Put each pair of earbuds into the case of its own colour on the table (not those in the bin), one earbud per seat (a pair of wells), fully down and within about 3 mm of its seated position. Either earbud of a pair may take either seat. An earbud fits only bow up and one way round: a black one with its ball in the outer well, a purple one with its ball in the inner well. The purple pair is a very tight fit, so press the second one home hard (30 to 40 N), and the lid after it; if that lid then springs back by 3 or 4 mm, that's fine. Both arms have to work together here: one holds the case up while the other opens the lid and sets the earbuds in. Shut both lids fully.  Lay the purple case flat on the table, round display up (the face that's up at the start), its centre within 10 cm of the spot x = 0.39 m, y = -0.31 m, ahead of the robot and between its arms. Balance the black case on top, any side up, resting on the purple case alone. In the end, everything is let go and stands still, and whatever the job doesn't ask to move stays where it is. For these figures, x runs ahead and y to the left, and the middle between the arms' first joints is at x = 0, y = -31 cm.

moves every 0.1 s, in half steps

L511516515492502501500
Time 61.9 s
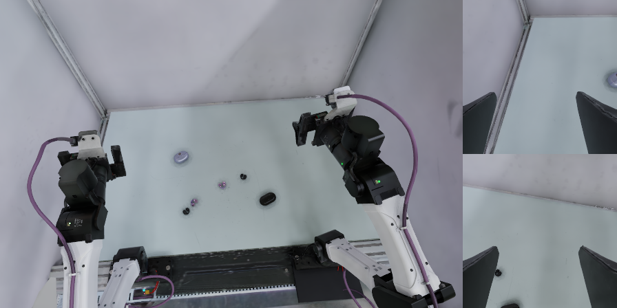C557 R549637371472513595596498529086 L401657353469521593594517528086

L520532530484504505500
L532550545473510506500
L538562551467514507500
L525548536473510508500
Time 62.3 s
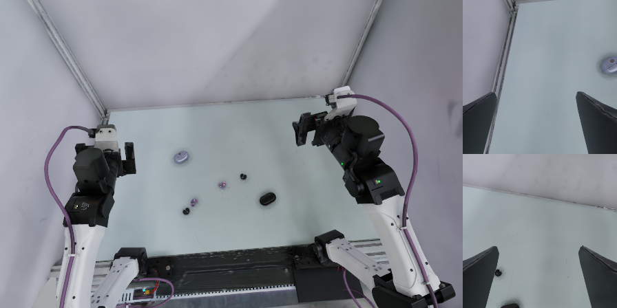C557 R549637371472513595596498529086 L407666360475534591596522518086

L527542532471514508500
L531536533471516510500
L539534539467522509500
L545536544465526509500
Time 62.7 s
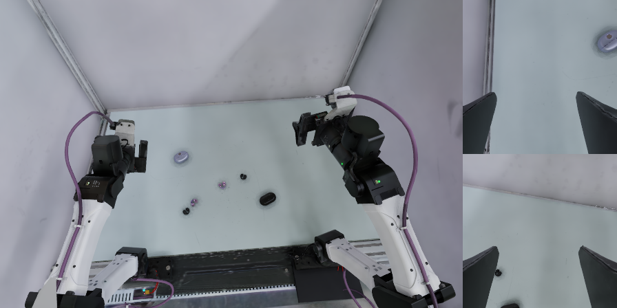C557 R549637371472513595596498529086 L412675367481551584596528505086

L545538542463528509500
L545538540463530509500
L545536538463532509490
L543538536461534509490
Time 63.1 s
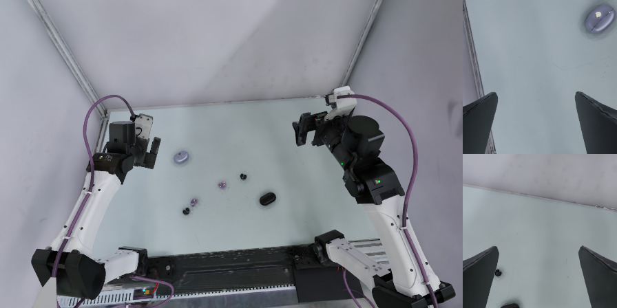C557 R549637371472513595596498529086 L418684374489567573594530486080

L543538534461534509492
L544538532459536507500
L542540529459536507500
L542540527459536507500
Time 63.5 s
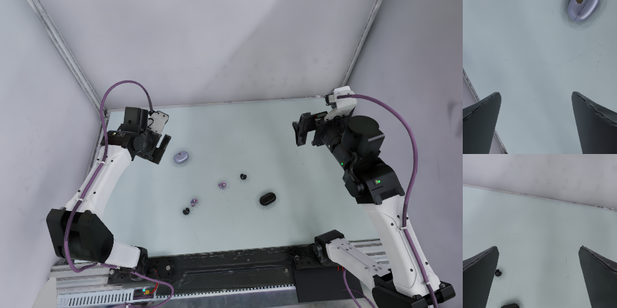C557 R549637371472513595596498529086 L423692381496581558590529466076

L540542523457536507500
L542544522457536505500
L541544519455536504500
L539546517455536504500
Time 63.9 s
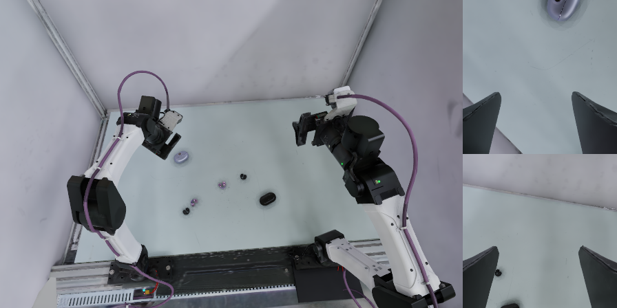C557 R549637371472513595596498529086 L429700388501592540582522447076

L539548519454536504500
L541552519454538502500
L540552525460536503500
L538554525464534501500
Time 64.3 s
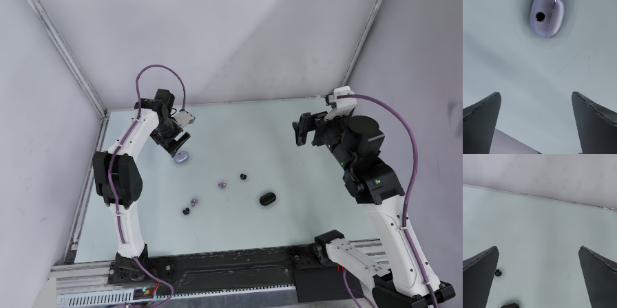C557 R549637371472513595596498529086 L434709396504598522573512432076

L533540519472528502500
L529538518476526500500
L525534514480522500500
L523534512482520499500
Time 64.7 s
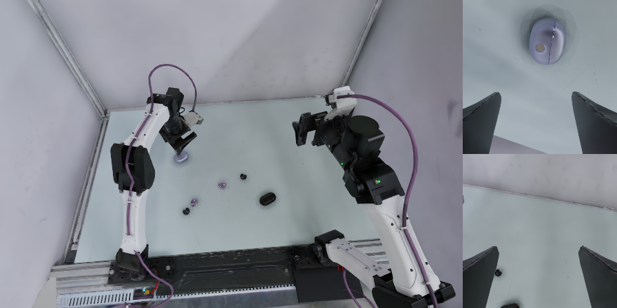C557 R549637371472513595596498529086 L438717404505599514565507424076

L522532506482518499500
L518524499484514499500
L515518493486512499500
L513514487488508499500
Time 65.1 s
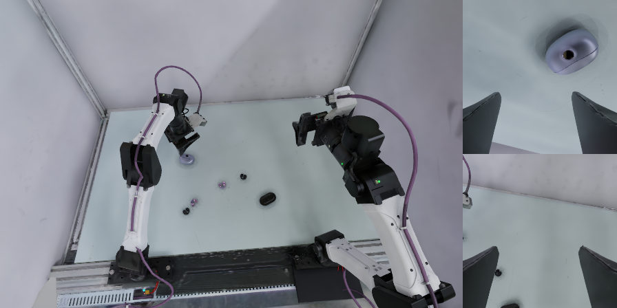C557 R549637371472513595596498529086 L439722407505599509561504421076

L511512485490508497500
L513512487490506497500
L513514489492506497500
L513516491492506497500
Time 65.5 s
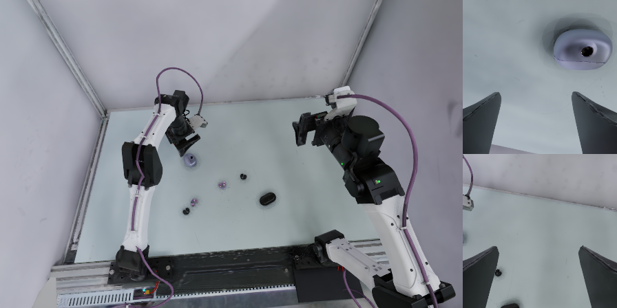C557 R549637371472513595596498529086 L439724407505600507560503420076

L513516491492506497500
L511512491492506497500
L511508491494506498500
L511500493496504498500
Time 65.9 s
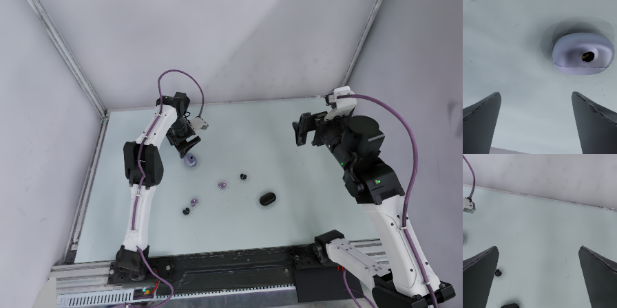C557 R549637371472513595596498529086 L440727406505600505559501420076

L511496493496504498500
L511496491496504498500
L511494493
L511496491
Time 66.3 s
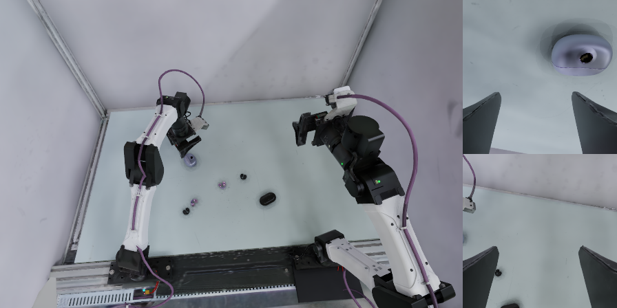C557 R549637371472513595596498529086 L440726407506600505559501419076

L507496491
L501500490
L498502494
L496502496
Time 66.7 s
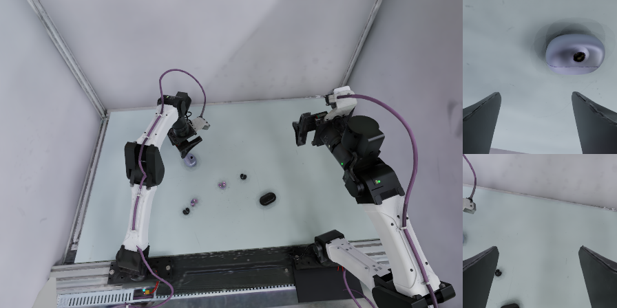C557 R549637371472513595596498529086 L441726406506600504558500418076

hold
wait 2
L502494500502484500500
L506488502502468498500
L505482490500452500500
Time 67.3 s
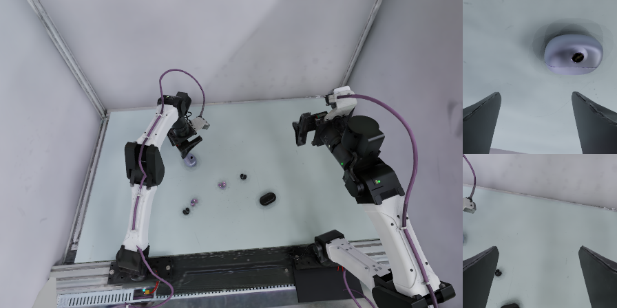C557 R549637371472513595596498529086 L442725405506600504562499422076

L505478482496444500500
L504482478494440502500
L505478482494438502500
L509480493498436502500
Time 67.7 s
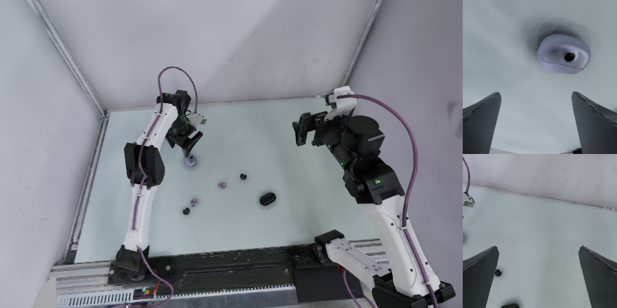C557 R549637371472513595596498529086 L443723403506600504580497440076

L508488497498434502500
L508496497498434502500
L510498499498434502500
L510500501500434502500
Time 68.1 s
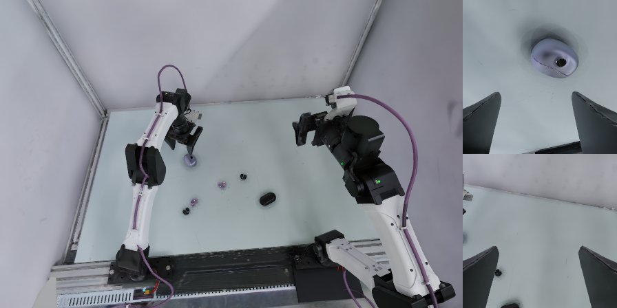C557 R549637371472513595596498529086 L445722403506600504593496464076

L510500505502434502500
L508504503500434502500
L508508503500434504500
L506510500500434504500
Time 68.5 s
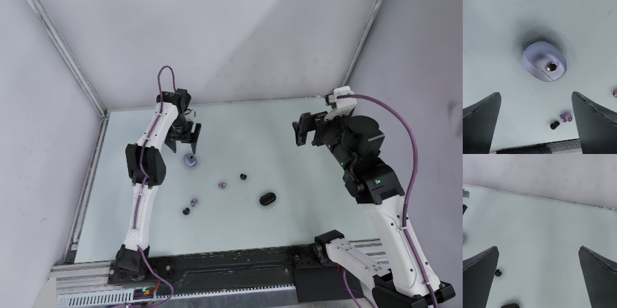C557 R549637371472513595596498529086 L448723402505600503599495491076

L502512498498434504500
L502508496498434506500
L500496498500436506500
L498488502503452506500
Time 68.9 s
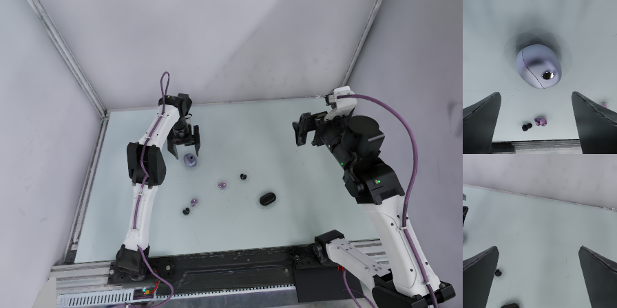C557 R549637371472513595596498529086 L450727400504600498598497519076

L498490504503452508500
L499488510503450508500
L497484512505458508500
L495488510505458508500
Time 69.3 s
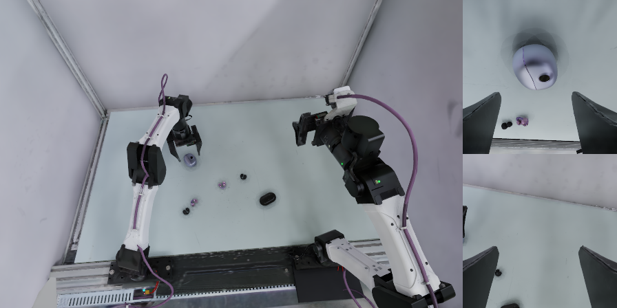C557 R549637371472513595596498529086 L451728400503600496593498537076

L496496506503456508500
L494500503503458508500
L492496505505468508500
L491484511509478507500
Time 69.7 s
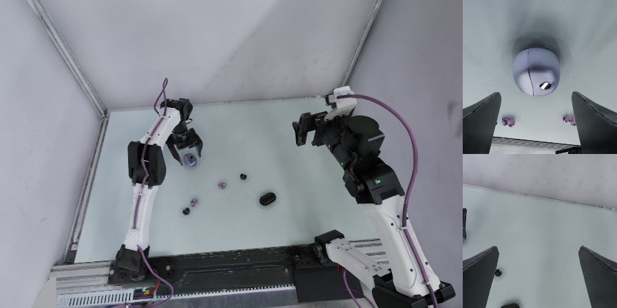C557 R549637371472513595596498529086 L451731398502600493586502550076

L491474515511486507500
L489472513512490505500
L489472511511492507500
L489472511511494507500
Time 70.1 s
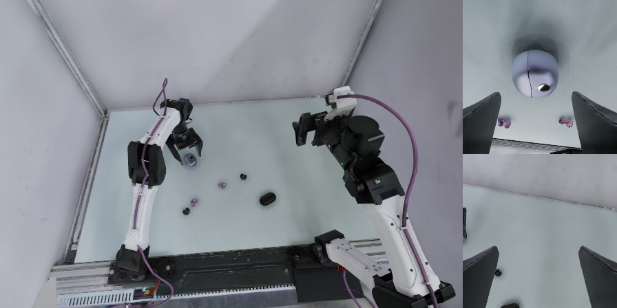C557 R549637371472513595596498529086 L451731399501600494585502553076

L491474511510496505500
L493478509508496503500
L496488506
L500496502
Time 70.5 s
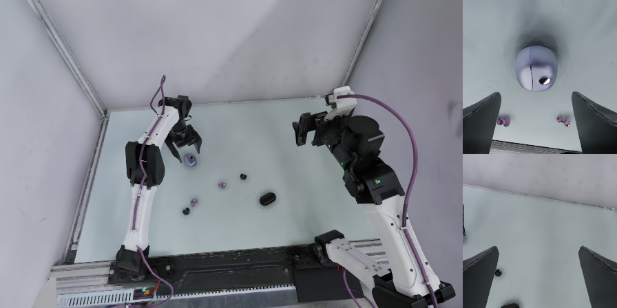C557 R549637371472513595596498529086 L451728400499600498584502555076

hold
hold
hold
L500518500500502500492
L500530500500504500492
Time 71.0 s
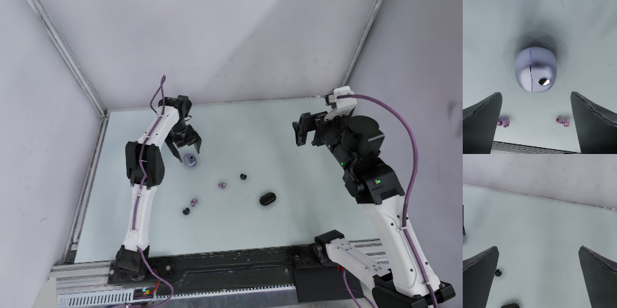C557 R549637371472513595596498529086 L450729400499600498583502555071

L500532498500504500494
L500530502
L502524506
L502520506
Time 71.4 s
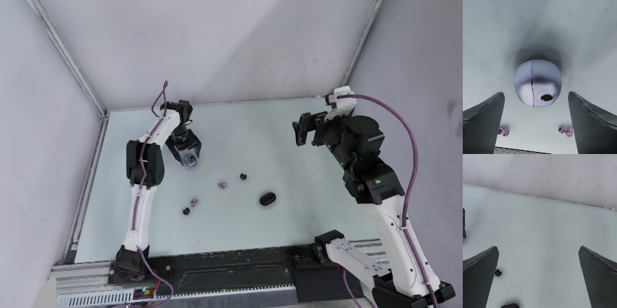C557 R549637371472513595596498529086 L450734399499600497583503555068

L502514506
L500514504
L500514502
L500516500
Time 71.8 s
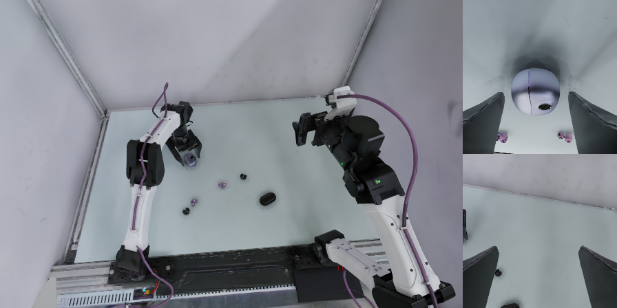C557 R549637371472513595596498529086 L450736400499600498583502555068

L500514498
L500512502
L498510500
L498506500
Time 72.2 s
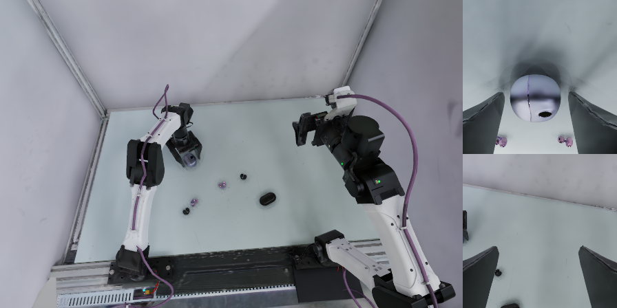C557 R549637371472513595596498529086 L450738400499600498583502555068

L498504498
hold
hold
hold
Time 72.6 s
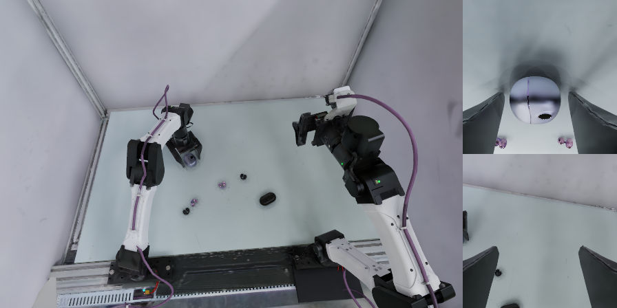C557 R549637371472513595596498529086 L450738400499600498584502555068

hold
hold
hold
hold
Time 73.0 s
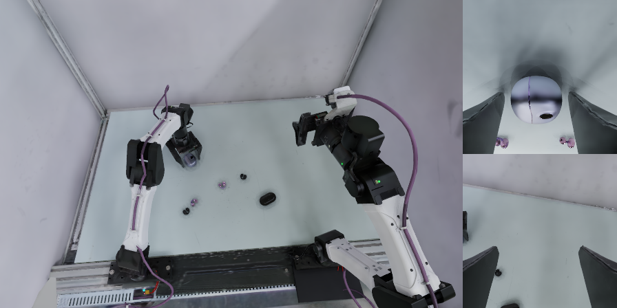C557 R549637371472513595596498529086 L450738400499600498584502554068

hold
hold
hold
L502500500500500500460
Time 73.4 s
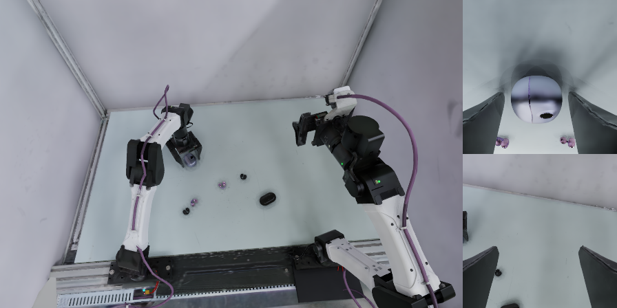C557 R549637371472513595596498529086 L450738400499600498584502554062

L500500500500500500460
L500500500500500500460
L500500500500500500460
L500500500500500500460
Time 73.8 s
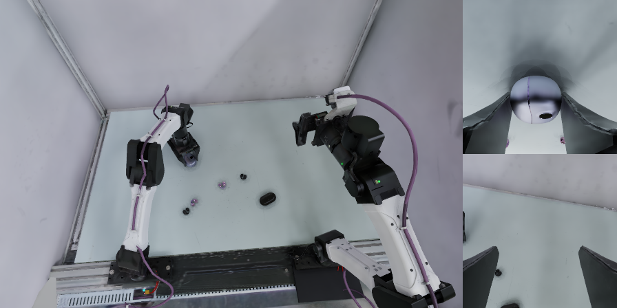C557 R549637371472513595596498529086 L450738400499600498584502554049

L502500500500500500460
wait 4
R485518491498492498500 L500484496498500500490
R469536481496482496500 L499468490496500500490
R454548470493468493500 L508446501506508495490
R443546463493456491500 L519428514517516487490
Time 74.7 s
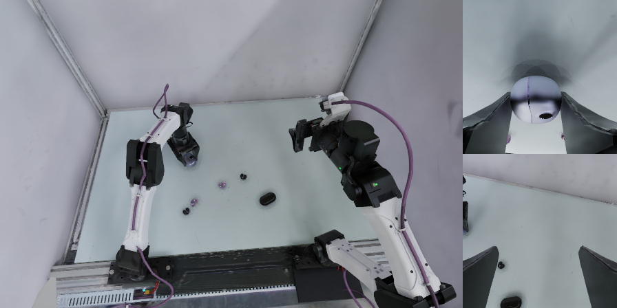C557 R546642368466517592594498535086 L450735399499600498585502553049

R441540461493448491500 L527416512525528484490
R439544457493442491500 L532416507530538480490
R443548455493440489500 L535428493530546480490
R451548456493440489500 L537442485528552480490
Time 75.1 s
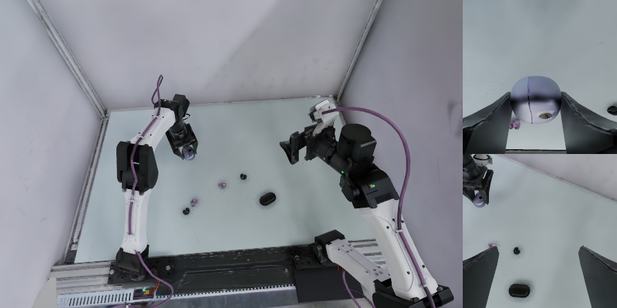C557 R539648364445522581582496557086 L452722398506599511592490539049

R455546456493438491500 L541454483528554482490
R459544459495438492500 L543458487530556482490
R459546461495438494500 L543462487531556484490
R459550463493438493500 L543460487531556484490
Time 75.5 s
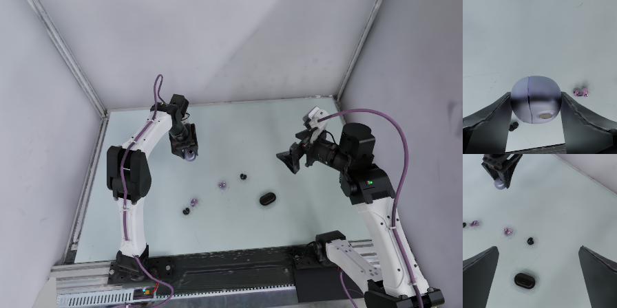C557 R535654360428526564565495576086 L455716394515597519597482514049

R459550463494438498500 L543462487533556485490
R461548463494438500500 L543462489535556485490
R463546463496438504500 L543466489535556485490
R463542463498440506500 L545466490537556487490
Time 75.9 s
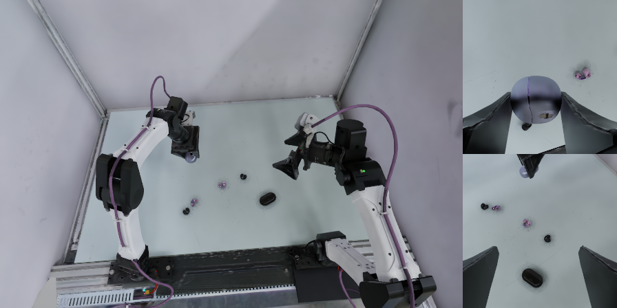C557 R530660357414528543544496590086 L458710389525593528597478488049

R463542465497440510500 L547468492537554487490
R463542465499442512500 L547470490539554487490
R462544471501446514500 L547470490539554487490
R462548473503450514500 L547470492541554487490
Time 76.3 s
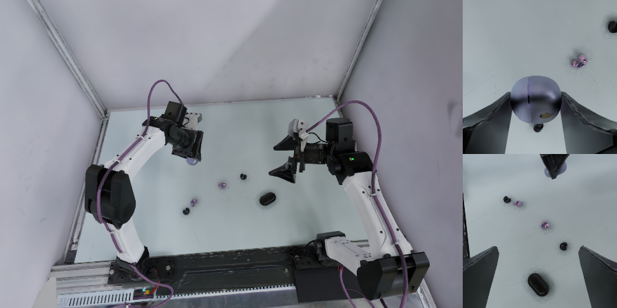C557 R525668355406526521521499598086 L461706384534587535590479463049

R456550472501450516500 L549468492541554487490
R448550472503450518500 L549468492543554487490
R436540467502454520500 L549470492543554487490
R433534464502462520500 L549470492545554490490
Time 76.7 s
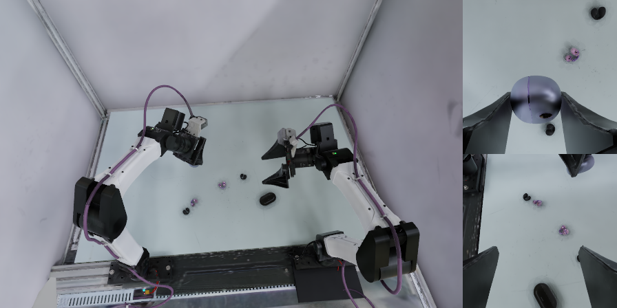C557 R518679353403522501502504600086 L464703380545580540579486440049

R452510472505474516500 L551470492545552490490
R471492484503484514500 L551468490547552490490
R487482493501490510500 L551468490547552490490
R493488489497492508500 L549468490547552490490
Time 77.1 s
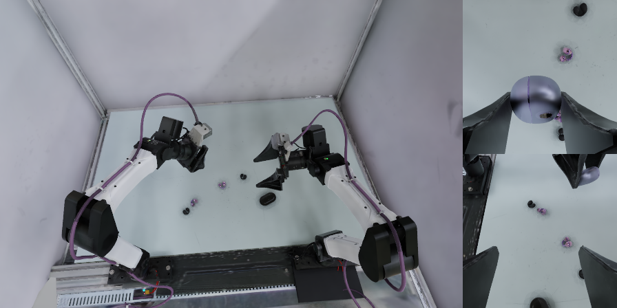C557 R514680352402518496496499600086 L467700376554572543564498423049

R493494485496492506500 L551466490549550490490
R495496484494492505500 L551468488549550490490
R495498486494492503500 L551468486551550490490
R497500488496494502500 L551466486551550490490
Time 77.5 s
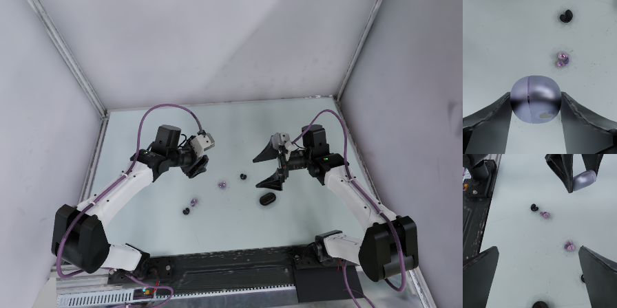C557 R513679351401516494494500600086 L471697372564563545547514413049

R499502492 L551464486553548490490
R500502496 L553464486553548490490
L553462484553546490490
L553460484555546490490
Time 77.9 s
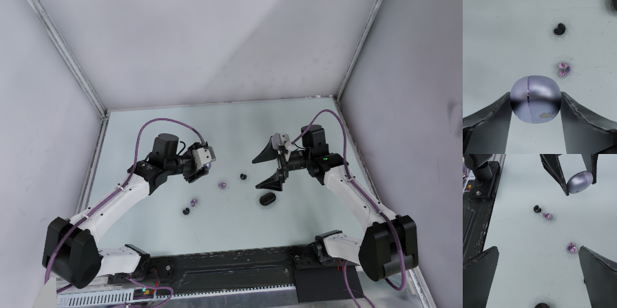C557 R513679351401515492492501600086 L474694368573552544531533411049

L552460482555544490490
L552460482555544488490
L552460480557544489490
L552458480557542489490
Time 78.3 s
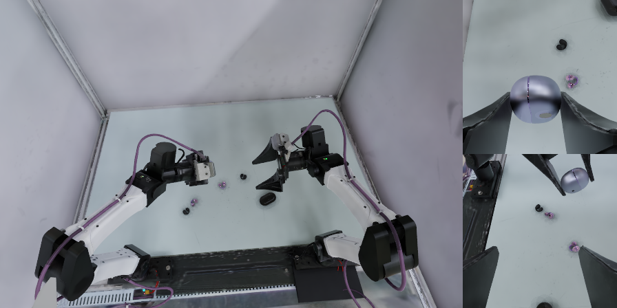C557 R513680350402516492492502600086 L478691364581541542517552417049

L552456478559542489490
L552454476559540489490
L552454476561538489490
L552454474561538489490
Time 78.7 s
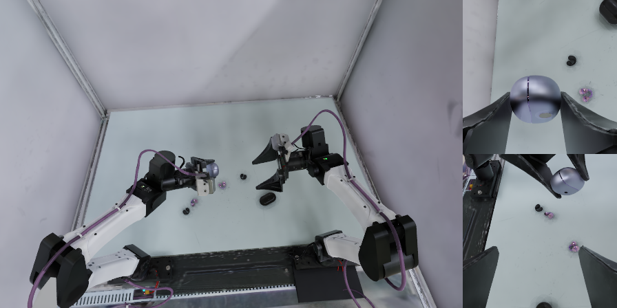C557 R513680350402516492492502600086 L483688360588530538506571430049

L552452472561536489490
L550450472561534487490
L551452470563534487490
L551454470563532487490
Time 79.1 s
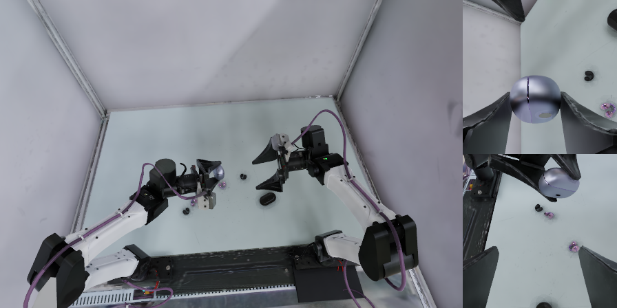C557 R513680350402516492492502600086 L488684356593519531499587450049

L551464468559530489490
L553472468555530490490
L555486470549528494490
L554496476543526495490
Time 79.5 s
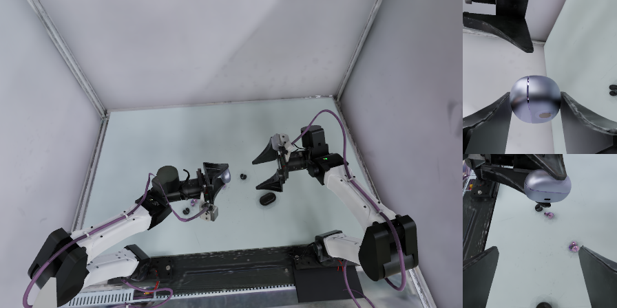C557 R513680350402516492492502600086 L494682352597510524496596472049

L550500480537522495490
L543498485531518494490
L537494489527516494490
L535492491525514494490
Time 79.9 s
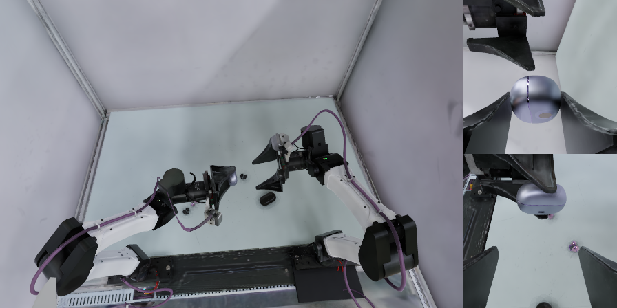C557 R513680350402516492492502600086 L499682350598507519495599485049

L533496491523514494490
L535498491521514494490
L533498491519514493490
L529498492514512495490
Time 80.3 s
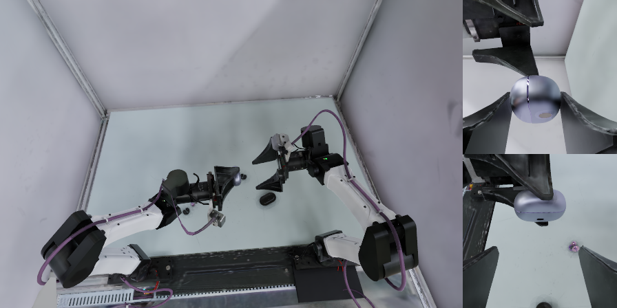C557 R513680350402516492492502600086 L502682350599505516496600493049

L523496492510510495490
L519496493508510495490
L517498493506508497490
L514502495504508496490
